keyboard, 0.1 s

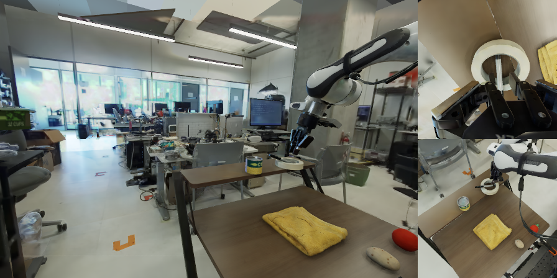R 381 169 737, -27 96 8, 0 8 -100, 29. Camera 368, 1 17 99, 100 -3 0

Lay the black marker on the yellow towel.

> a3 f8 s1 q1
